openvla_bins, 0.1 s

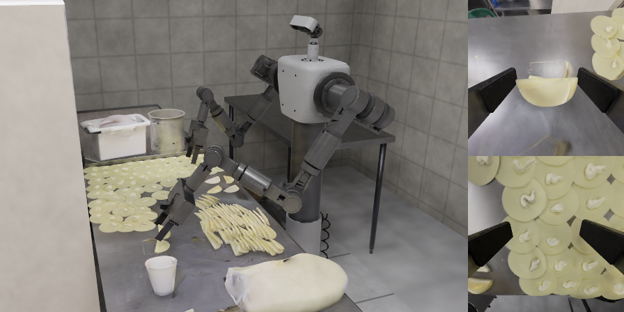R -210 10 2304, -27 94 23, -33 -31 89, 94. L -256 251 1613, -59 77 23, -18 -40 90, 84. Camera 862, 0 -94 -34

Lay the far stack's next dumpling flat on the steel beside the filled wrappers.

128 128 128 128 128 128 255 126 121 148 129 135 130 224
